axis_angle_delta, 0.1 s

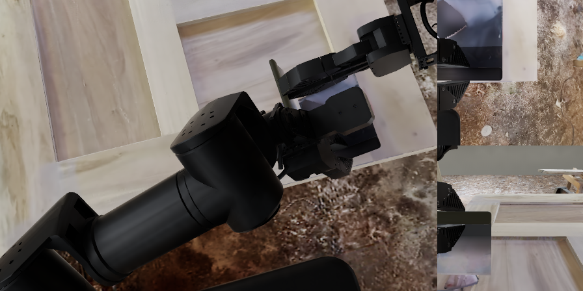R 414 -129 128, 0 89 -46, 0 -46 -89, 20. L 307 -195 51, 1 -57 -82, -100 -1 0, 20. Camera 163 48 797, 27 -7 -96, -25 -97 0

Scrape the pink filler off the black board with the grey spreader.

right position: 0.0 0.1 2.5; rotation: -1.00 0.03 0.00 4.5; gripper: 0.0
left position: 0.0 0.2 1.0; rotation: 0.99 0.07 -0.12 4.4; gripper: 0.0
